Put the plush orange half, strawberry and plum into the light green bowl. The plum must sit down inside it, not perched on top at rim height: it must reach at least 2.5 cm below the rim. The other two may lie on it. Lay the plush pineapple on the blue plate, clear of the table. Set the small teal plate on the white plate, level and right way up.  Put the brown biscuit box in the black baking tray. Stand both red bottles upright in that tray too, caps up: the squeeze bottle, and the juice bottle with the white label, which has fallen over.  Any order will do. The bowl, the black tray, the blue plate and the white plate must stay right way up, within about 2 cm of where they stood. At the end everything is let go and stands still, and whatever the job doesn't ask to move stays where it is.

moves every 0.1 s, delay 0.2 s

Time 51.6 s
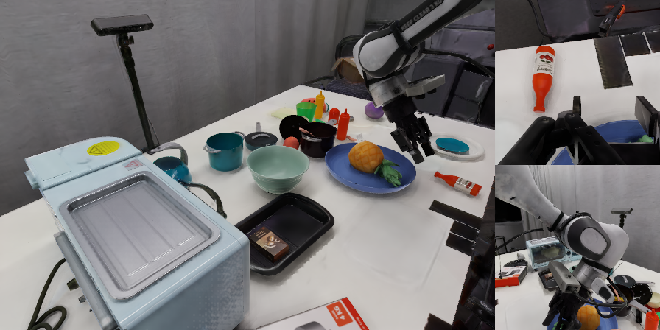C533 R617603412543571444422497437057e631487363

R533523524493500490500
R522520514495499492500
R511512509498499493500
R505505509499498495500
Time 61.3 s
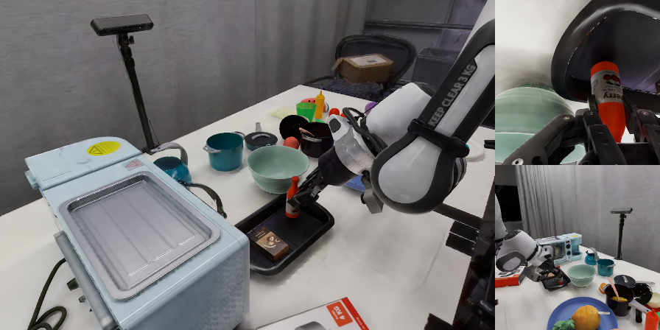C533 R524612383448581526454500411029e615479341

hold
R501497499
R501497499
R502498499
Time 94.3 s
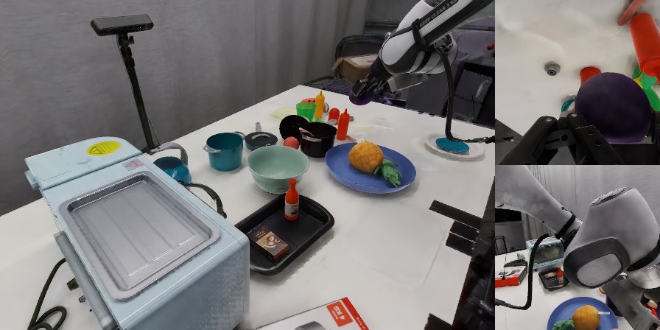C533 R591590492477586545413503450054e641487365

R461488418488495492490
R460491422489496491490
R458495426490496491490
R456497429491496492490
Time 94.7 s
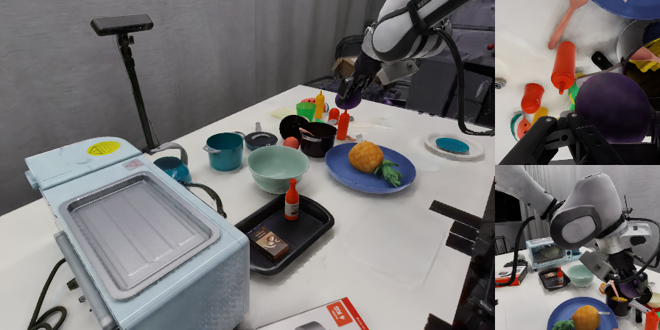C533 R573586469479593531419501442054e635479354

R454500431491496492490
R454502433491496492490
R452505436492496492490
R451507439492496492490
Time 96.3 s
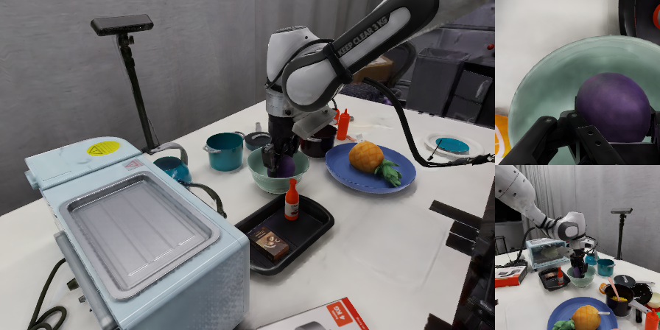C533 R519614411500600497435498424054e607493352

R503502506503503500490
R503500505503503500490
R504501505502503499524
R504501505502503499524
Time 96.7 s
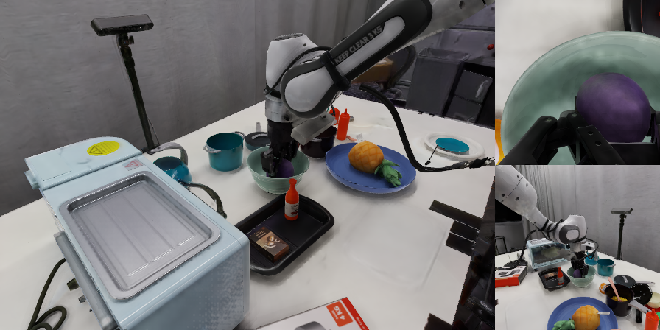C533 R519616411499600498435498424054e606494353

R504501504502502499524
R503501502502501500517
R502500500501500500508
R502501499
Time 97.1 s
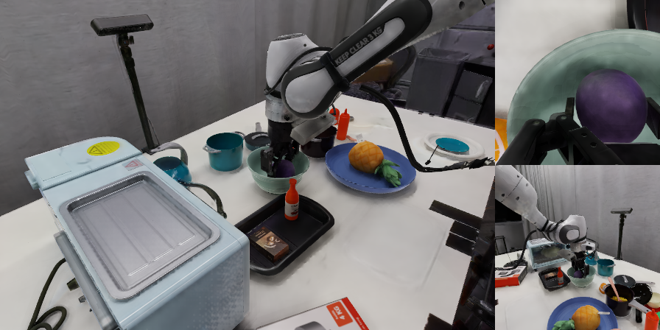C533 R519616412500600499433499425074e606494353

R503501498
R503501498
R503500498
R502500498
R502499499
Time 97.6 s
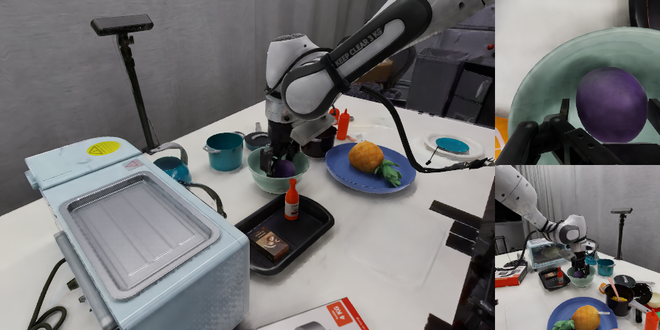C533 R519616413500600500433500426078e606494353

R501498499
R501498500
R501498500
R501498500
R501498500
R501498500
R501498500
hold
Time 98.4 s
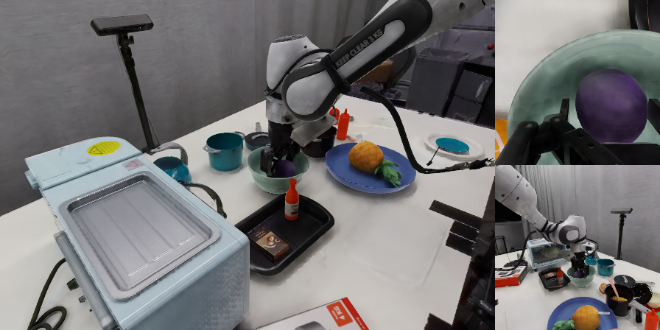C533 R519616412500600500433500425078e606494353

hold
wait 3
R501488500500501500500
R501476500500502500500
R502459507502511500500
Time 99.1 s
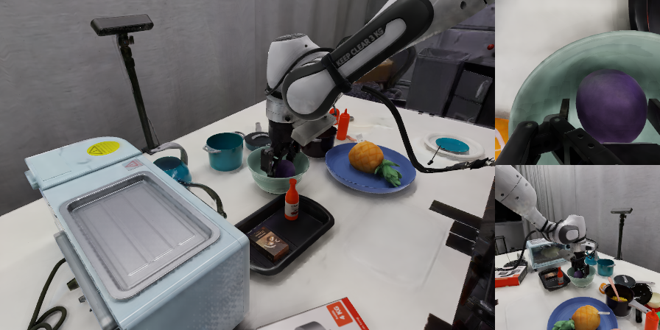C533 R519616412500600500433500425078e607493352

R505447512504521499500
R510450527506533500500
R513458539508542501500
R517475551508547504500
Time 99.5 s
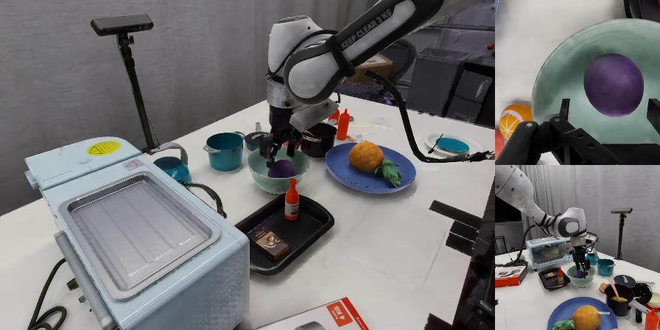C533 R520605416499600504425502434078e609490350

R520488559508548506500
R515510555509547506500
R509526549510545506500
R498541535509538504500
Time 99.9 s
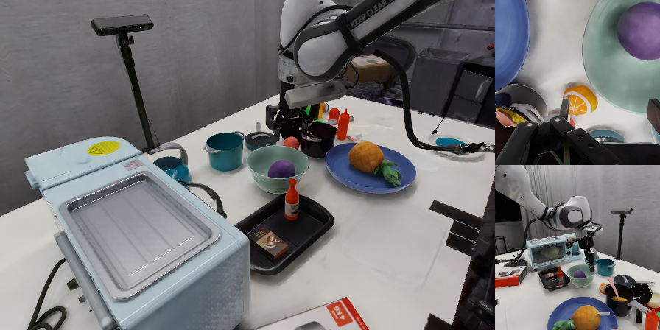C533 R528595432500599514404504474078e610486348

R491550526509532503500
R487546519507521501500
R486538516505513501500
R486524513503507500500
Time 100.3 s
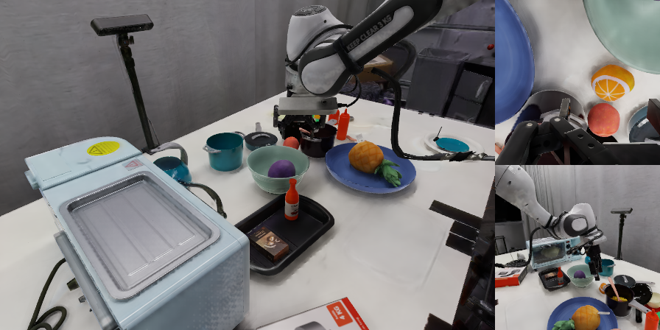C533 R534604441504597522401501512078e607490350

R487513512503504500500
R488506510502502500500
R488504508
R489505507
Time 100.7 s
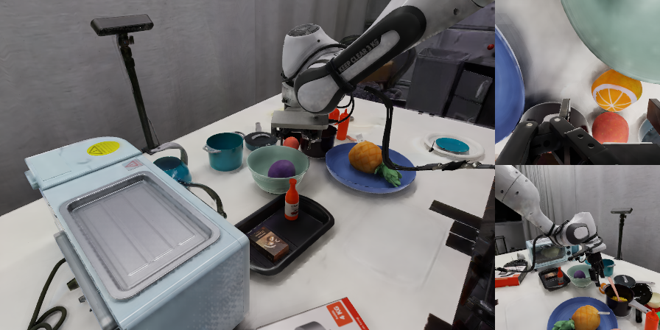C533 R533611443505597524402501519078e604495351

R490506506
R491506505
R493504504
R496502503
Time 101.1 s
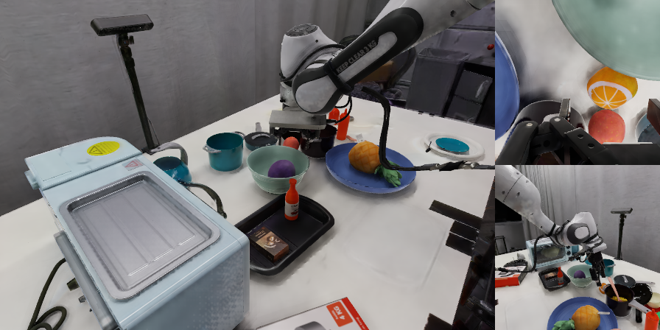C533 R531611444505597525402500520078e603496351

R499499502
R501498500
R502497499
R502498498
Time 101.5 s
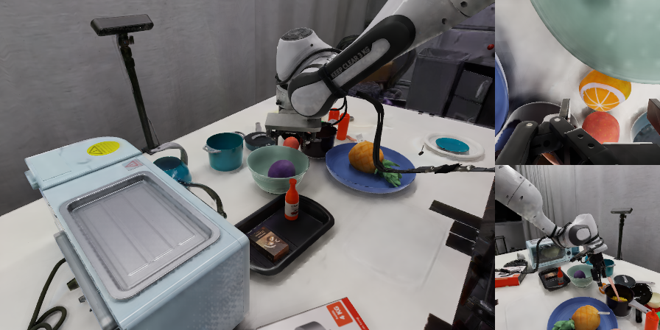C533 R530613445505597525402500520078e601498352

R502499498
R502499498
R502499498
R502499498
R502499498
R502499498
R502499498
R502499498
R502499498
R502499498
R502499498
R501499498
hold
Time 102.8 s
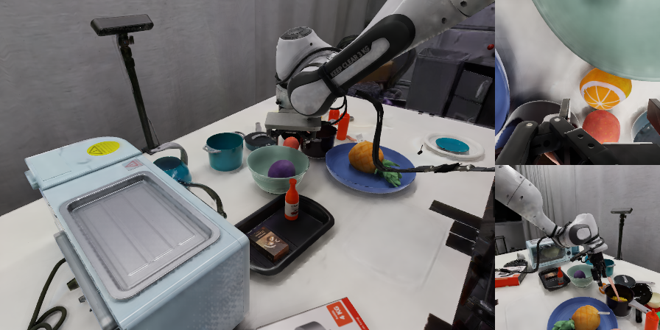C533 R530612445506597525402500520078e601498352

hold
hold
hold
hold
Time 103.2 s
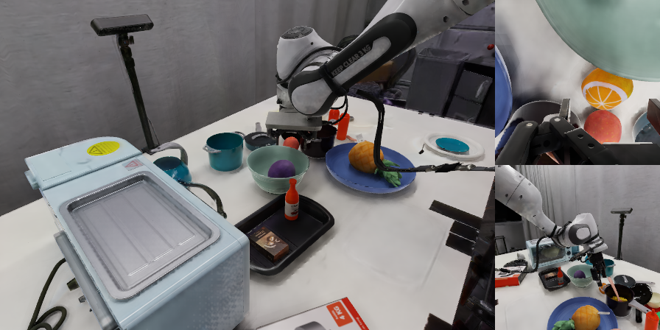C533 R530612445506597525402501520078e602498352

hold
R499510501
R499519502
R499527505
R497532508
R496531511
R495527513
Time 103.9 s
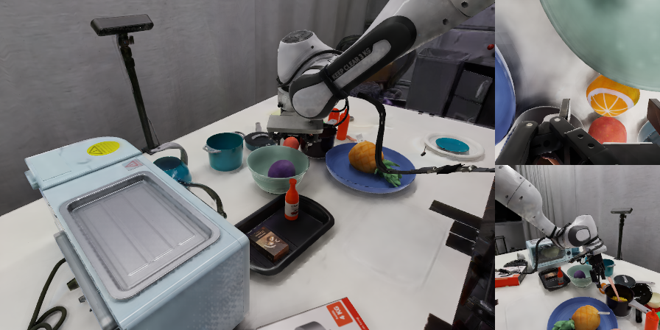C533 R531615444507597524402502520078e601499352

R494519513502501502500
R493511513502501502500
R492507513502501502500
R492505513502500502500
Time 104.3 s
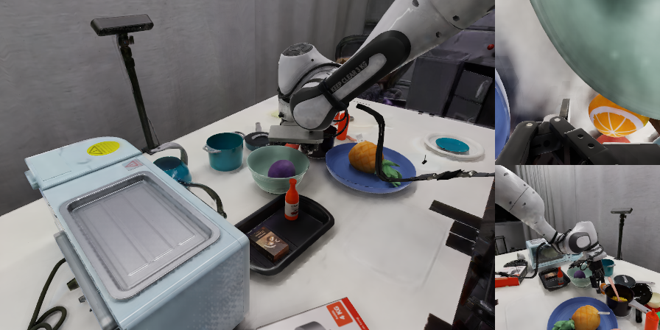C533 R532621444507597523402502520078e600501353

R492505513502500502460
R493506512502500502460
R494506511502500502460
R495506508501500501460
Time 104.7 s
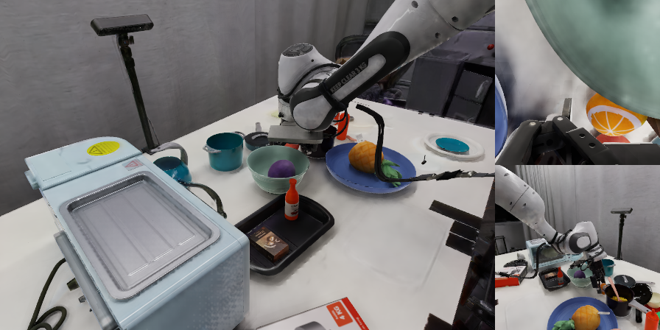C533 R532621445506597524402501520070e600502354

R497504505501500500460
R498503502500500500460
R500502500500500500460
R501502498500500500460
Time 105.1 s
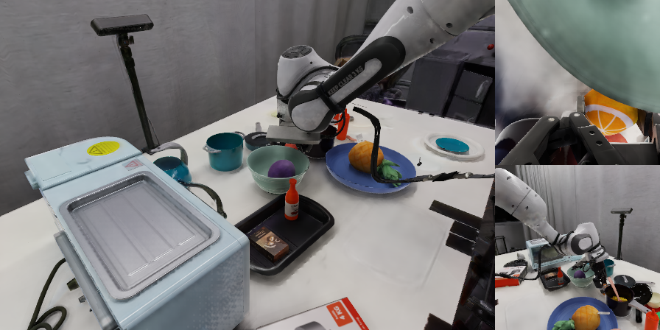C533 R530622447505597525402500520051e600504355

R501502498
R501502498
R501501498
R501501498
R501501498
R501501498
R501501498
R501501498
R501501498
R501501498
R501501498
R501501498
R499491497
R497480496
R493459493498500500490
R490438491496501501490
R488418483492501502490
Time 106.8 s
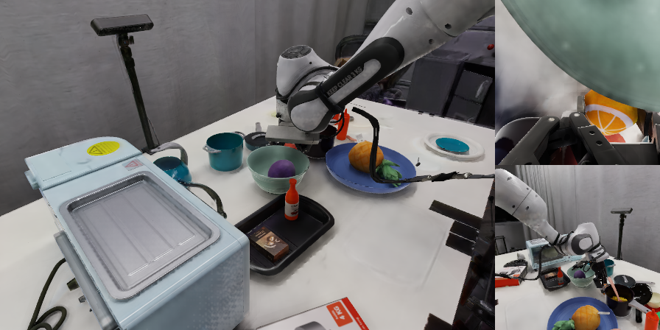C533 R530622448505596526402499520051e600504354

R488406476489501503490
R488417464487499504490
R489433455485498504490
R489467448484498503490
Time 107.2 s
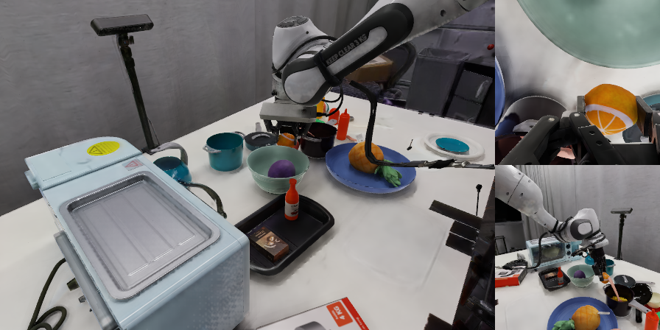C533 R526604445504598522403499522051e602498352

R488495445484497502490
R491519453486497501490
R494533463488497501490
R498534477490498501490
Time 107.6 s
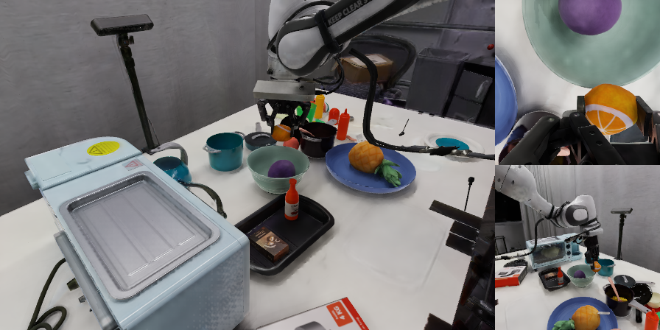C533 R521596432501599510403499523050e604492349

R498532488493498502490
R497522495495498503490
R496514498497498503490
R495502498497498503490
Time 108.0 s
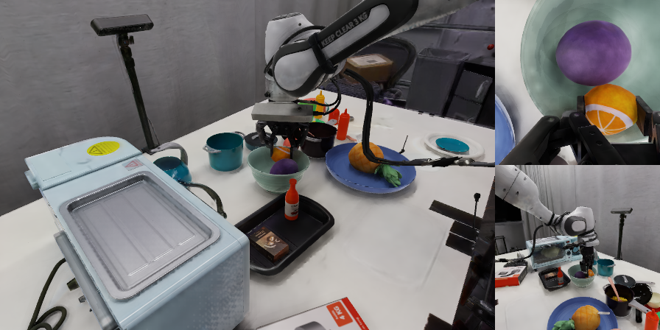C533 R521609425503600503403502523050e602496350

R495494498497498503490
R495490498497498503490
R495489498497498503490
R495489499498498503517
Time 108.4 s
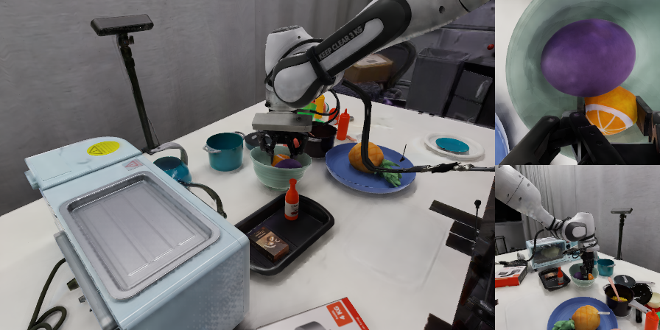C533 R521613425503600502403502523050e601498351

R495489499498498503517
R496489499498498503518
R497490499498499502511
R499492499
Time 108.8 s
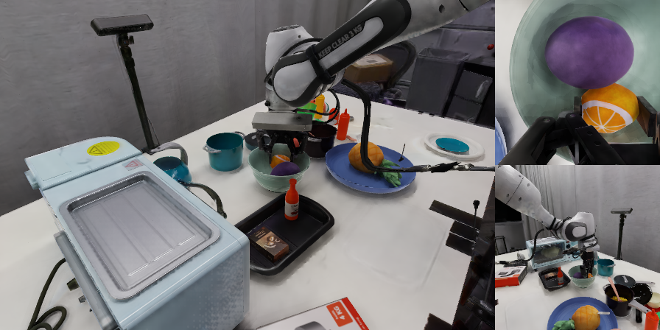C533 R520613425501600501402501522061e602498351

R500495498
R501498497
R502500496
R502501497
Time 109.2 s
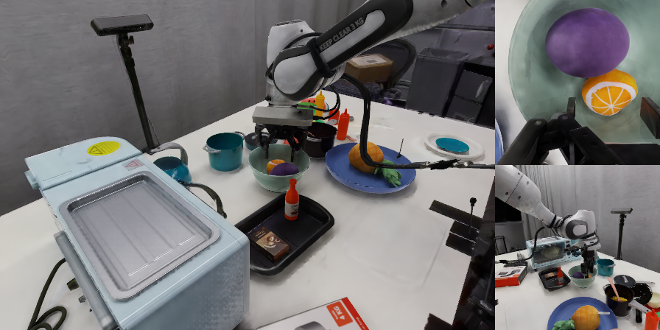C533 R519610425499600500402499521067e602497352

R502501499
hold
hold
hold
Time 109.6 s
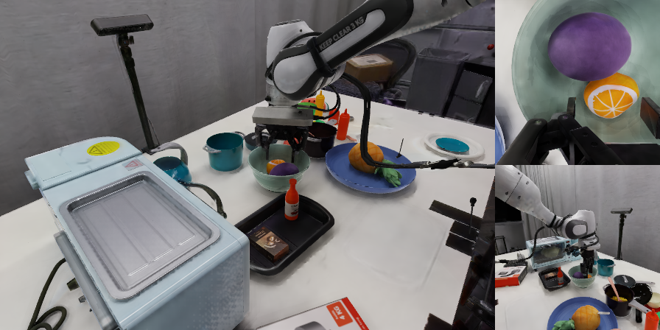C533 R520611424500600499402500521067e602497352

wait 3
R500490501
R500480501502502499500
R502466509506510497500
R504455516511518495500
R508458530518526491500
R511465542523531489500
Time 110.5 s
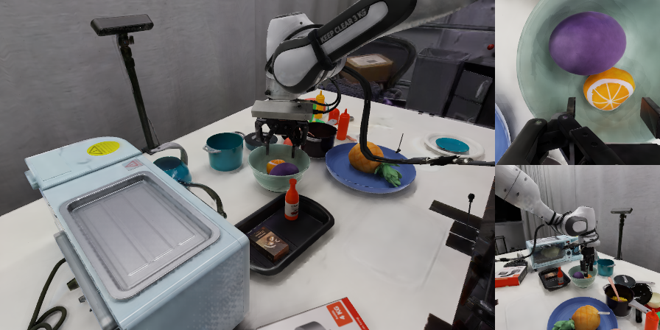C533 R520605425500600501403500525067e603495350

R512484553527533489500
R512500562529533489500
R510517561529532491500
R506528558528530493500
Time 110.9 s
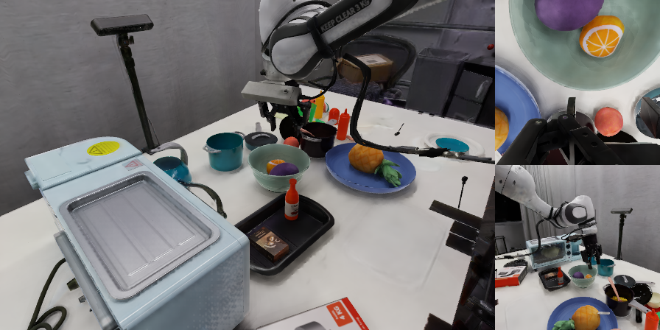C533 R524594436513597519415501553067e600494346

R502534548525525495500
R500533540522520497500
R498527531517513498500
R498521525513507499500
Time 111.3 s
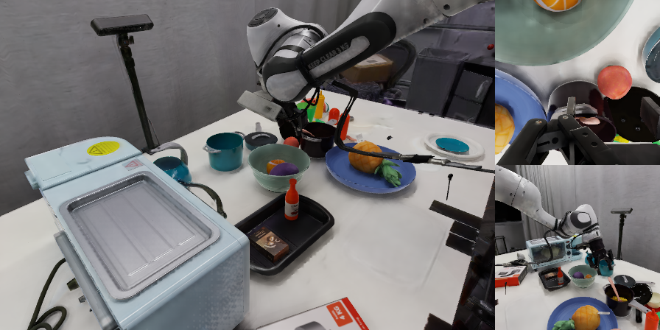C533 R530601451529589535437490577067e593505347

R495512519509503500500
R494505515507500500500
R492501512506499500500
R492501510505499500500
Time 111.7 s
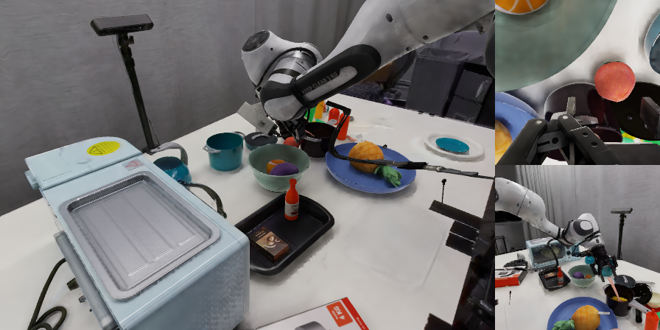C533 R531606454533586538443486581067e590511348

R492502509505499500500
R493503509505499500500
R494504508504499500500
R496503506
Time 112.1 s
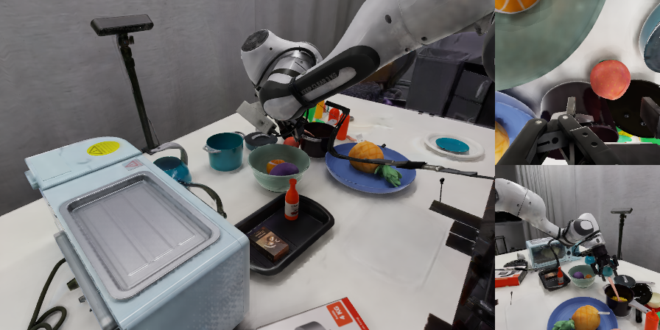C533 R531606456532586540443484580067e590512348

R497502503
R499500502
hold
R501498500
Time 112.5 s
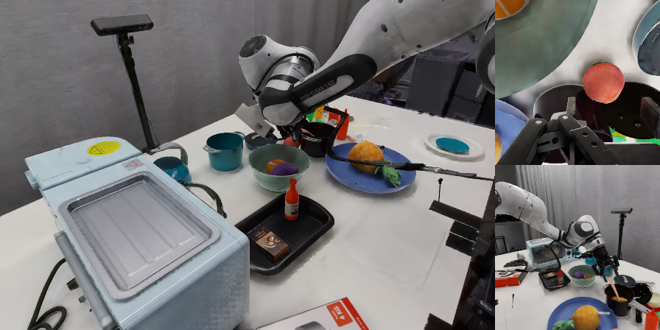C533 R529607457532584543442482579067e589514348

R501498499
R501499498
R501499498
R501499498
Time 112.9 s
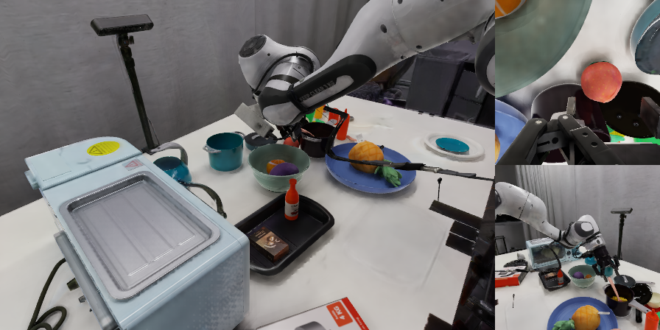C533 R529607458532584543442481579067e589515348

R501499498
R501499498
R501500498
R501500498
R501499498
R501499498
R501500498
R501500498
R501500498
R503509502
R505518506
R508528512
R509535517
R509537520
R507536520
R503529517
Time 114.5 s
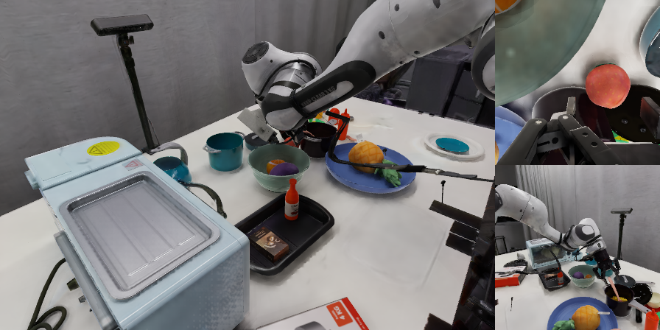C533 R533613460533584543442482580067e589517350

R499523515
R496515512
R494511510
R493508508
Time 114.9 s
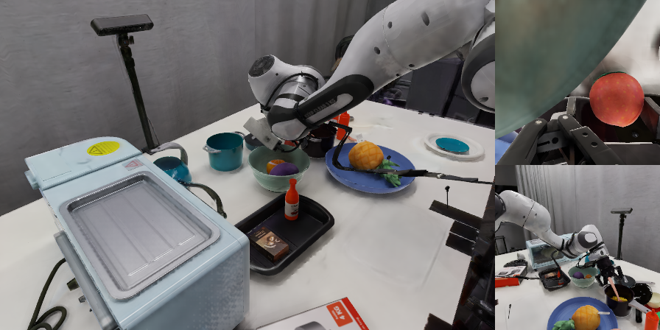C533 R536619462533584542442483580067e589520352

R493507508
R493507507499499501460
R494508507499499501460
R494507507499499501460
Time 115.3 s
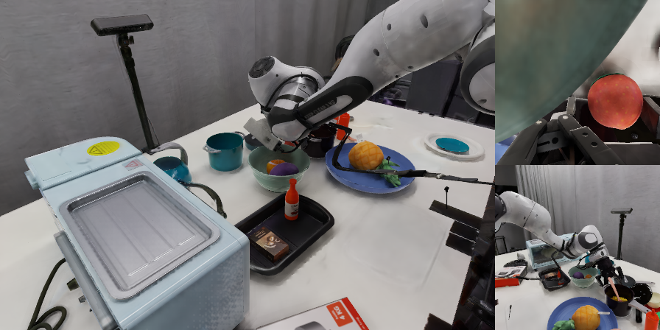C533 R535619463533584543442482580065e589521352

R495504505499499501460
R495501503499499501460
R497501500499500500460
R498501498499500500460
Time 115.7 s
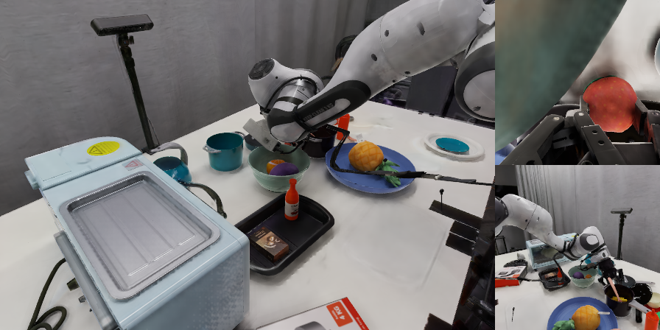C533 R535621465532584543442482579044e590524353

R499501497500500500460
R500501497
R500501497
R500501497
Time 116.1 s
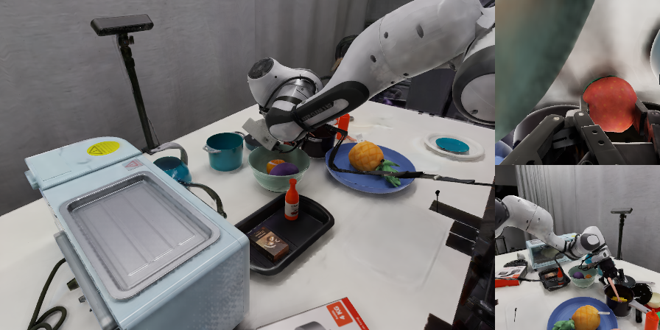C533 R534621465532585543442482579044e590525354

R500501497
R500501497
R500501497
R500501497
R500501497
R501501497
R501501498
R502501498
R502501498
R497491495
R492481491499501501490
R486464483497502504490
R483448477496504506490
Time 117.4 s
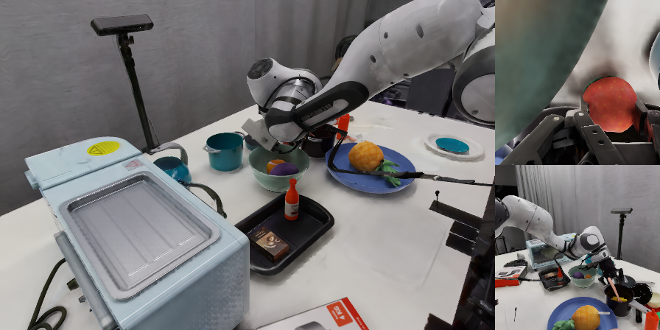C533 R533621464531585543441482579044e589524353

R484435472494506508490
R488429468492507509490
R491431461490508510490
R494436457489509511490
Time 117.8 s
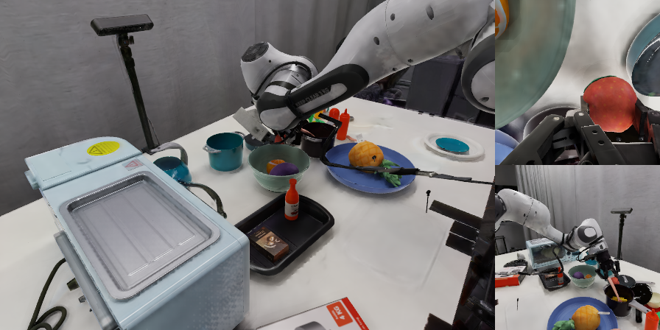C533 R525611458526588539445481581044e590519351

R494448449486509511490
R494458443485509511490
R492476439484510511490
R492489437484510511490
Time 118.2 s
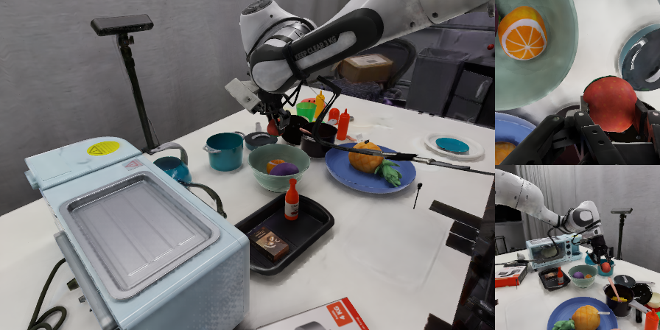C533 R518596446516595527453484587044e592507348

R493504442486510509490
R495513448487510508490
R498521462490509507490
R500525474493508506490
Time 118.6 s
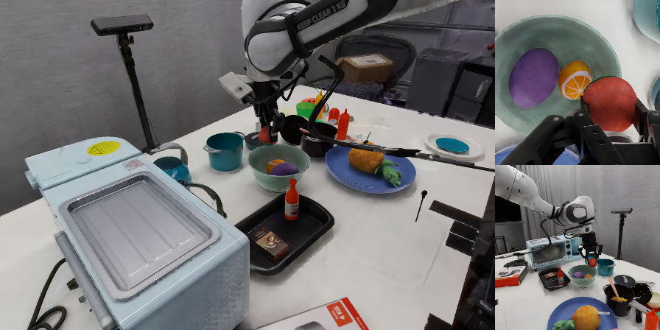C533 R511595428507599510461494592044e595500345

R504523487495506504490
R506521496497505503490
R506515503499504502490
R504512507500504502490
